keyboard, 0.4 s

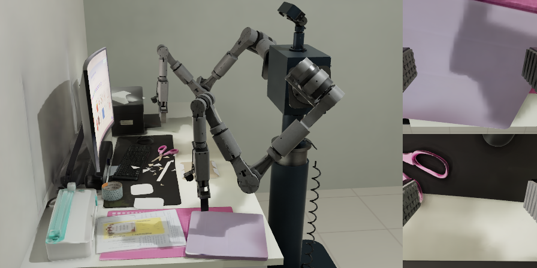R -186 718 2164, -4 100 0, -18 -1 98, 81. L 5 728 1348, 4 100 1, -12 0 99, 81. Camera 851, 0 34 94, 100 0 0

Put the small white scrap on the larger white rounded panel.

R> a20 r3 s91 k2 q14 j3
